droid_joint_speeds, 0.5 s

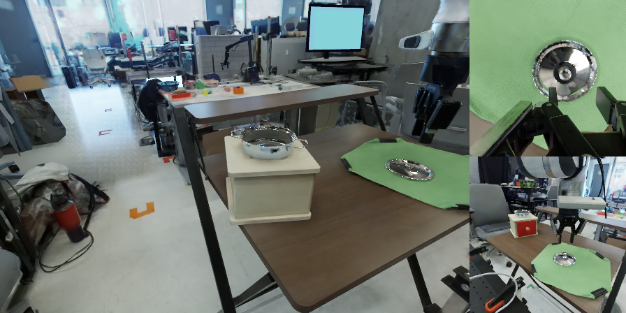R joints -37 33 27 -116 -26 144 -44, 585 -103 95, 0 -1 -100, -78 63 0, 46. Camera 270 452 300, 84 -30 -46, -35 -94 -2

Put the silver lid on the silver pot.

[0.03, 0.02, -0.04, 0.00, -0.01, 0.04, 0.02, 0.48]
